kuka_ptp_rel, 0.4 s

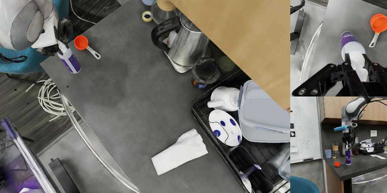R joints 9 -2 28 -121 0 119 109, 425 326 203, 0 0 -100, 95 32 0, 26. Camera 394 -145 952, 18 22 -96, 78 -63 0

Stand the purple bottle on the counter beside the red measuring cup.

PTP_REL {A1 0.00, A2 1.25, A3 0.13, A4 -1.53, A5 -0.68, A6 2.57, A7 0.48}
GRIP(0.0)
